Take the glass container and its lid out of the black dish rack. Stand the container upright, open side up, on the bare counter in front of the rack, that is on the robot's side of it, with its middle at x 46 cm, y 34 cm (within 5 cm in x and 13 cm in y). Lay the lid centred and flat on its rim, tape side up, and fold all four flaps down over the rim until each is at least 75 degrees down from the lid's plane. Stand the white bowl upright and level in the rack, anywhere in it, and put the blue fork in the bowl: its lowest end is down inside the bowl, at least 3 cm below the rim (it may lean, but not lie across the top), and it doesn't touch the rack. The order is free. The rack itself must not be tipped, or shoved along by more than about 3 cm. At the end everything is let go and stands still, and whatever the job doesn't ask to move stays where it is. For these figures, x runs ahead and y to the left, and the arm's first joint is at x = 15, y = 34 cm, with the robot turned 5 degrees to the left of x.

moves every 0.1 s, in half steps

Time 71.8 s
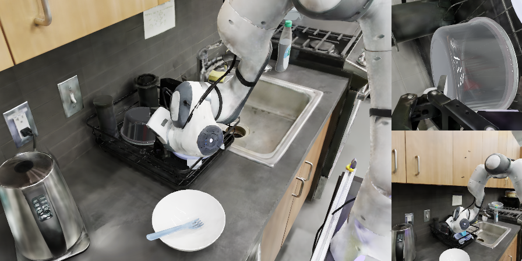C537 R461659460449547572509586450088e553532395

R504496499502502500460
R505496497500500500460
R505500497500500500460
R505500497500500500460
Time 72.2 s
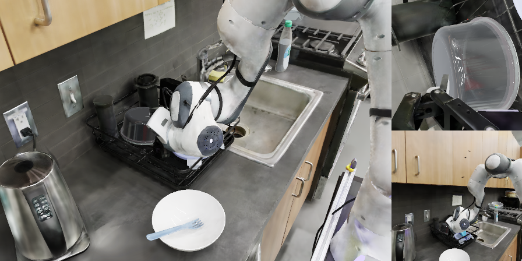C537 R460658461449547572508586450084e553532395

R505500497500500500460
R505500497
R505500497
R505500497
hold
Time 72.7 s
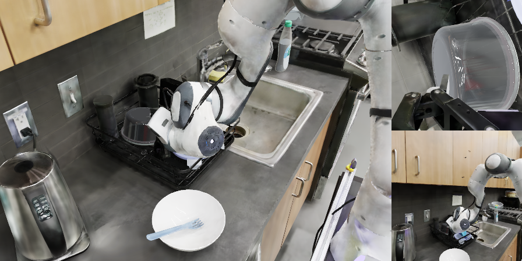C537 R461659460449547572508586450084e554531395

R502494498
R502486498
R502480498
R502472498
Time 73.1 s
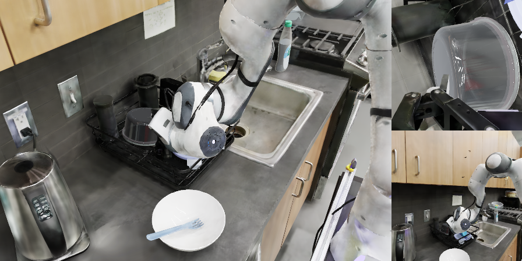C537 R462658460449547572509586450084e554531394

R500466500
R498458502
R495452503
R495450505
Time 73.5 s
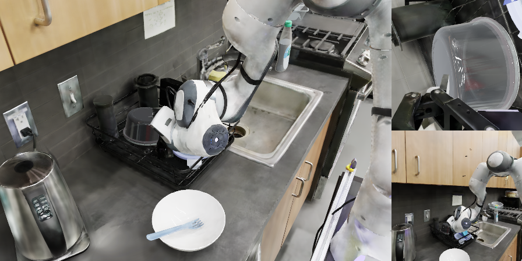C537 R463657458449547572509586450084e556529393

R495448505
R497450506
R497448507
R497448507
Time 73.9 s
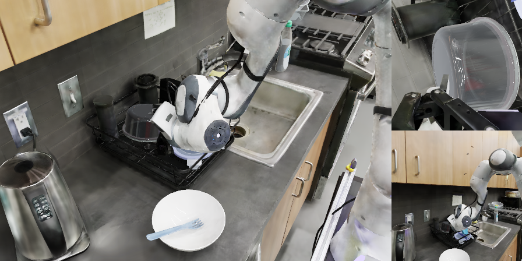C537 R463653458448547572508586449084e558527392

R496436509
R496426509501502496490
R503408507499504494490
R510392502497504493490
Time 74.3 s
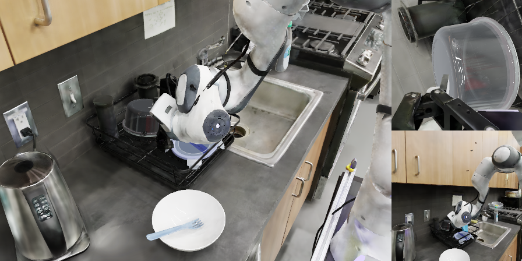C537 R464647457450549571508585447084e562525389

R520394493494506491490
R528402489492506490490
R527420489494506491490
R522436492496504491490
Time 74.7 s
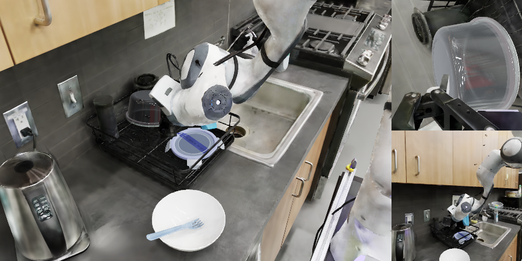C537 R468637454455555570510581443084e570520383

R511454498499502494490
R501464504
R494470509
R490472510
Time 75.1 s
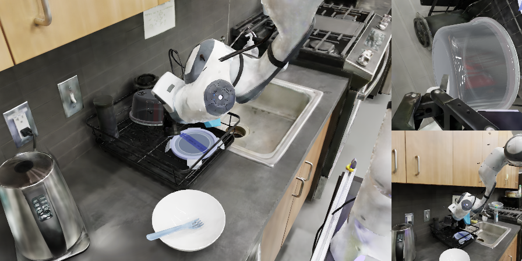C537 R471635453457556570510581442084e573519381

R488472512
R486470512
R486472512
R486476510
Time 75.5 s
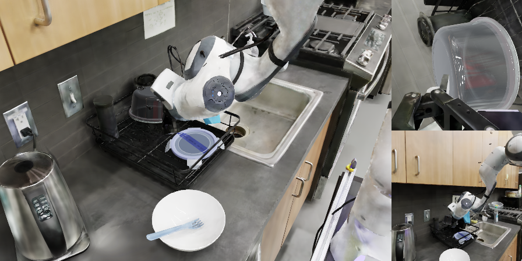C537 R470633454457556571511581442084e574518381

R488486508
R493498505
R497506504
R498508502
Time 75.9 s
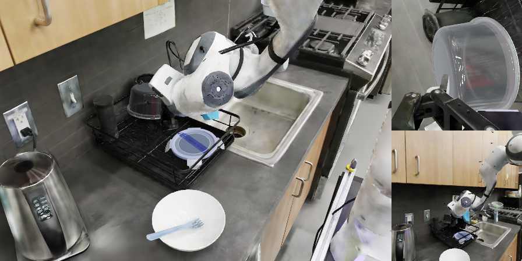C537 R469631455456556571511581443084e574518381

R498508500
R498508500
R498508500
R498508500
R498506500
R496502501
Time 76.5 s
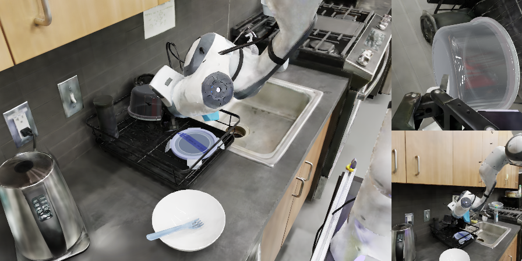C537 R470632454457556571511581443084e574518381

R496500501
R496498501
hold
hold
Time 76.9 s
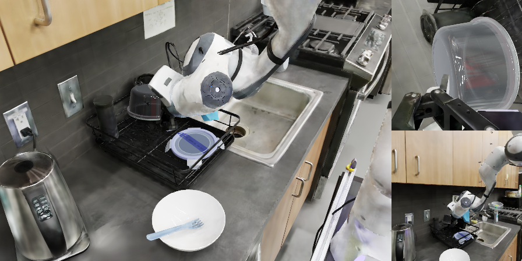C537 R469632455457556571511581443084e574518381

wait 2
R509494494494502499490
R520486490489504496490
R543470477476510487490
R560452473470512484490
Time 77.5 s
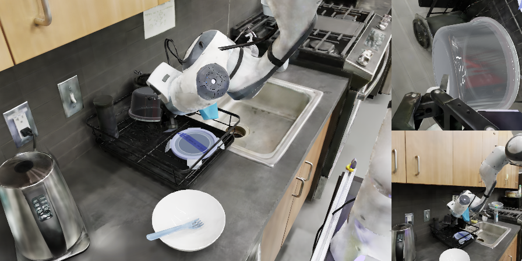C537 R470632453462563567512575435084e575518381

R558450474476510487490
R569446470478510488490
R580452464474510485490
R589450460469514482490
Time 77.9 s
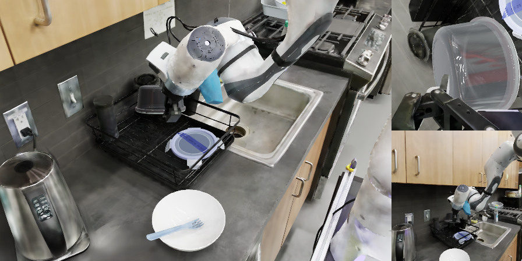C537 R476625451470575559512564424084e583516375

R590452454467512482490
R608450447459516478490
R598462443463512481490
R617456428447516478490
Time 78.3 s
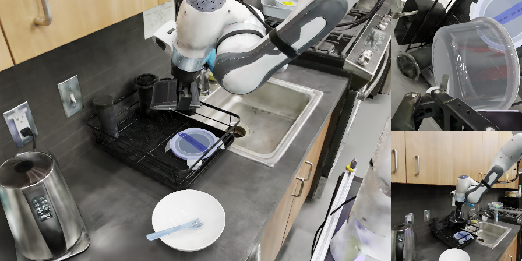C537 R487618446483588545509547412084e594514369

R633470419432520481490
R649478412417524485490
R647488411412526490490
R642498413409526495490
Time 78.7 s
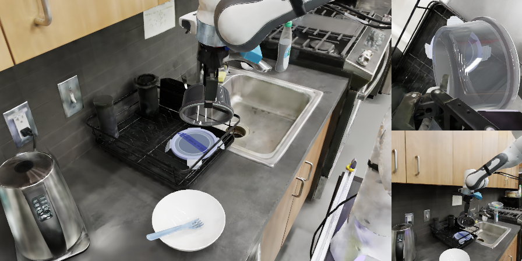C537 R508616436495600508498508400084e606515367

R634510413407526499490
R626520414406528501490
R608540421405528507490
R593560426406530511490
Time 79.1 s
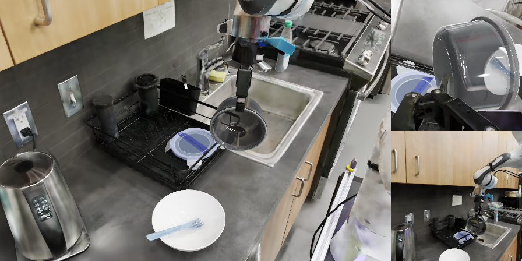C537 R525618427492595468485467407084e612516368

R575590437407532517490
R564616443407532519490
R552624451415530519490
R544624459422528516490
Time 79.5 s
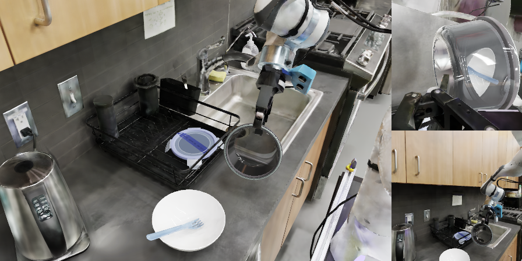C537 R537633418471566431479425438084e600516380

R529622473443520510490
R517618483460512505490
R507598493476504500490
R501576494482500499490
